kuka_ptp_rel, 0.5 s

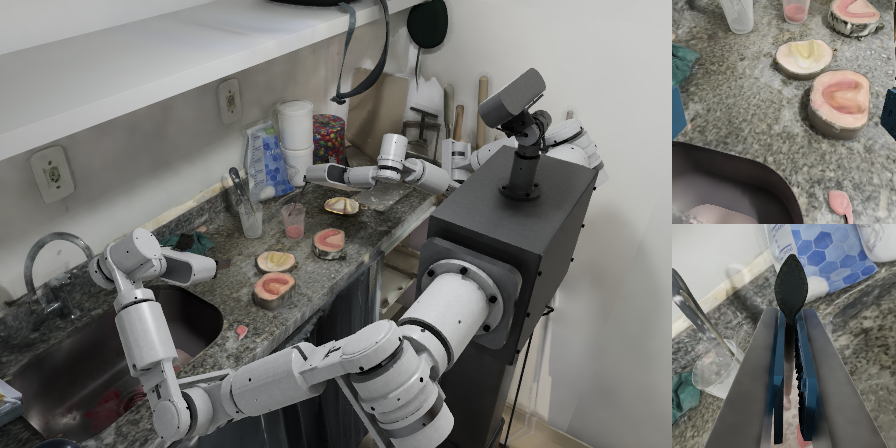R joints -39 81 41 -101 -11 92 85, 637 -234 186, 90 -16 -40, -36 -81 -47, 4. L joints -139 -72 117 -82 -78 77 43, 583 203 204, 23 -82 -53, -97 -26 -1, 94. Camera -210 805 948, 48 -67 -56, -81 -59 0

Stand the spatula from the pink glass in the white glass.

R: PTP_REL {A1 4.19, A2 0.89, A3 2.08, A4 -1.08, A5 2.56, A6 3.97, A7 -2.61}
R: GRIP(0.0)
